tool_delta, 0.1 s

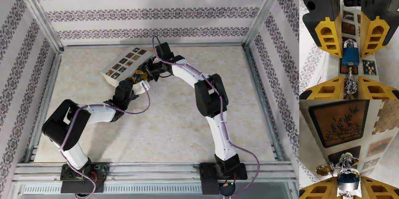R -70 840 613, -83 56 8, 48 78 -40, 23. L -96 832 569, 21 36 91, 47 78 -42, 12. Camera 953, -2 87 49, 100 2 0

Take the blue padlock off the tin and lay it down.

R500500500500500500477 L499500503499500501488
